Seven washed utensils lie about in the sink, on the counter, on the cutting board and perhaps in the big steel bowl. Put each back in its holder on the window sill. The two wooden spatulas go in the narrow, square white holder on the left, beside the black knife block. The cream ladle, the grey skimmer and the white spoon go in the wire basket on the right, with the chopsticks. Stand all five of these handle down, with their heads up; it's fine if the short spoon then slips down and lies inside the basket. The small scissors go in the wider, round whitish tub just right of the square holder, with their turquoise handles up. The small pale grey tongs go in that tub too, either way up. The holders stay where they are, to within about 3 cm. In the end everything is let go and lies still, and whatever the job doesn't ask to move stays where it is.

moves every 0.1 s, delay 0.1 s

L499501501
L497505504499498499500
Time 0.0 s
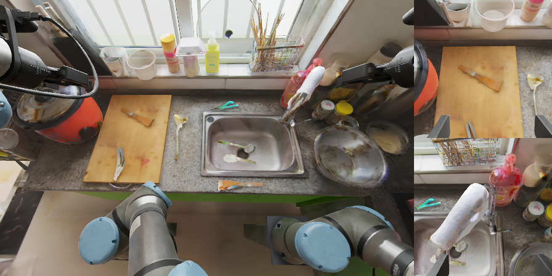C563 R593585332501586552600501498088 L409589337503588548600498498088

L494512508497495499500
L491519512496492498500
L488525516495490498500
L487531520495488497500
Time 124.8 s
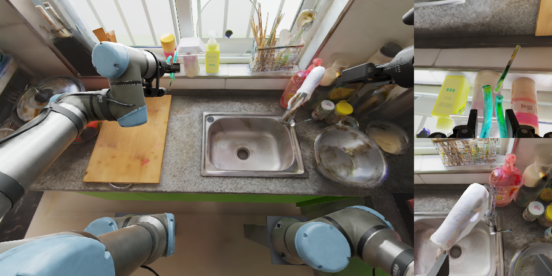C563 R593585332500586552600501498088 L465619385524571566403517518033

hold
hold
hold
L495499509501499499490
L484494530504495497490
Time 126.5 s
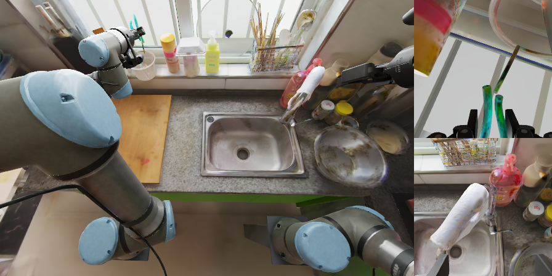C563 R593585332500586552600501498088 L426613435511541590406534496033

L500507500
L500512500
L500517500
L500516500
L500517500
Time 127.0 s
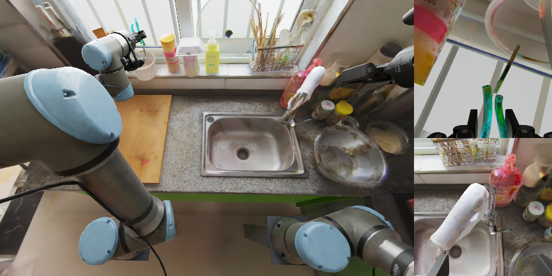C563 R593585332500586552600501498088 L426617435511541590406534496033

L500517500
L500517500
L500516500
L500516500
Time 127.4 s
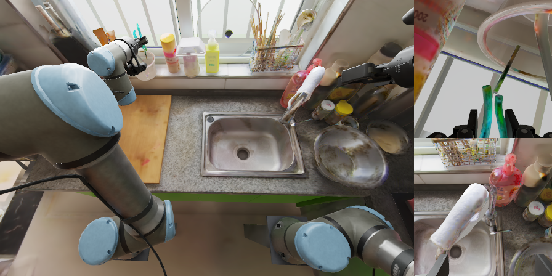C563 R593585332500586552600501498088 L426623435511541590406534496033

L500517500
L500517500
L500516500
L500516500
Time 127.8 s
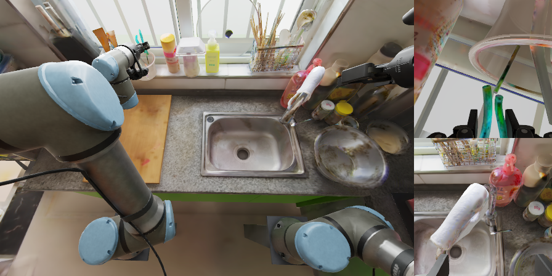C563 R593585332500586552600501498088 L426629435511541590406534496033

L500517500
L500518500
L500516500
L500512499
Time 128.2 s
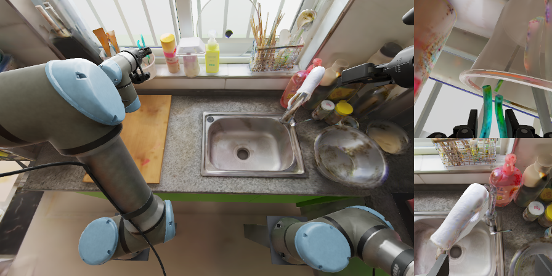C563 R593585332500586552600501498088 L426635435511541590406534496033

L500508499
L500505500500500500514
L500503500500500500513
L500501500500500500513
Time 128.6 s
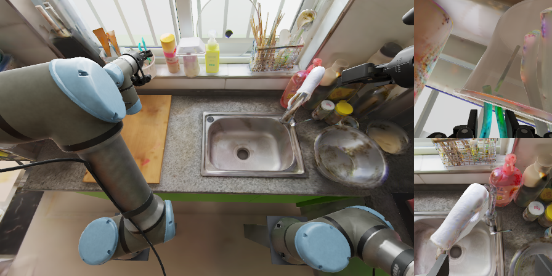C563 R593585332500586552600501498088 L426637435511541590406534496035

L500500500500500500507
hold
hold
hold
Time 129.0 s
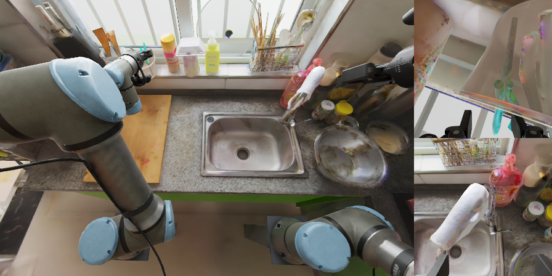C563 R593585332500586552600501498088 L426637435511541590406534496045

hold
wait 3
L500497495
L499494489
L498492485
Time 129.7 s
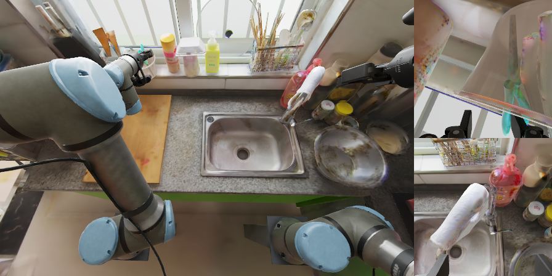C563 R593585332500586552600501498088 L426637434511541590406534496045

L498491485
L498491485
L499491485
L498491485
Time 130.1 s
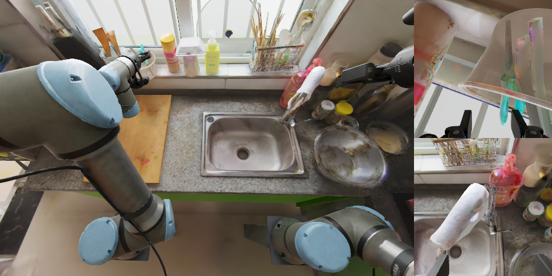C563 R593585332500586552600501498088 L425635429511541590406534496045

L499491485
L498491485
L499494490
L499493490
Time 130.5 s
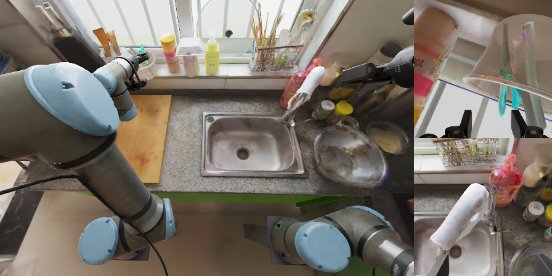C563 R593585332500586552600501498088 L424632423511541590406534496045

L499491489
L499489486
L498489486
L499490488
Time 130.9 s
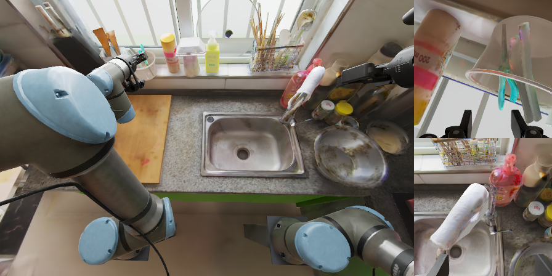C563 R593585332500586552600501498088 L424629419511541590406534496045

L498490488
L499490488
L498489486
L499488486
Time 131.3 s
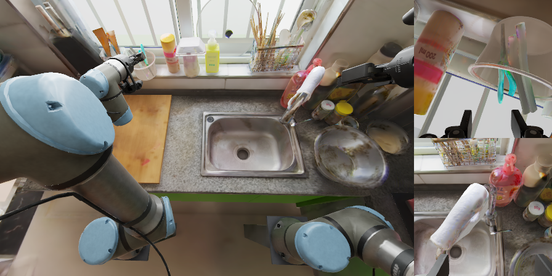C563 R593585332500586552600501498088 L423626415511541590406534496045

L498488487
L499491490
L499491490
L499491488
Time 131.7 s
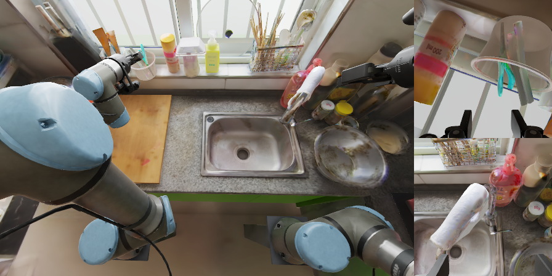C563 R593585332500586552600501498088 L423623411511541590406534496045

L499489486
L499489486
L499489487
L499491490
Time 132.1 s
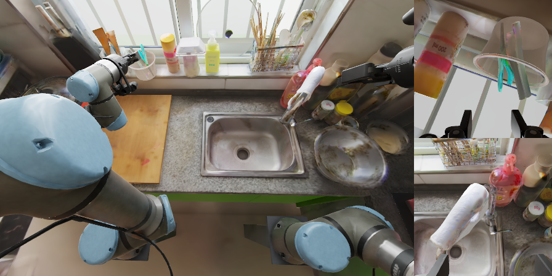C563 R593585332500586552600501498088 L422619406511541590406534496045

L499495495
L500498498
hold
hold
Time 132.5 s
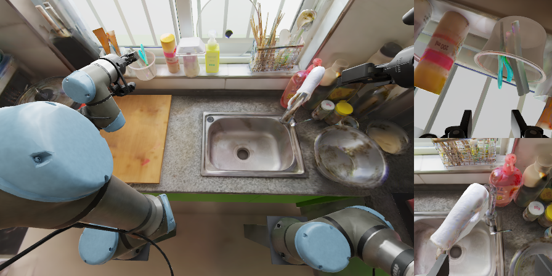C563 R593585332500586552600501498088 L422618404511541590406534496045

hold
hold
hold
hold
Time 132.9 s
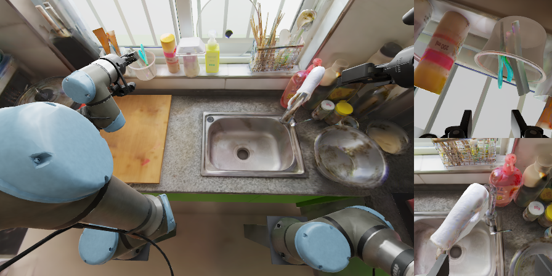C563 R593585332500586552600501498088 L422617404511541590406534496045

hold
hold
hold
hold
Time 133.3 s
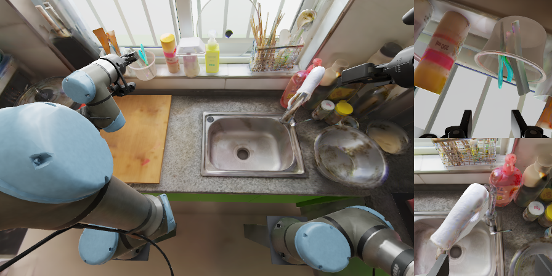C563 R593585332500586552600501498088 L422617404511541590406534496045

hold
hold
hold
hold
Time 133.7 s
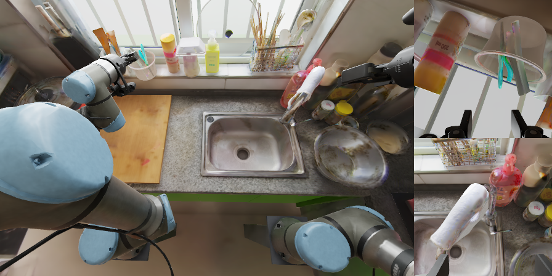C563 R593585332500586552600501498088 L422617404511541590406534496045

done
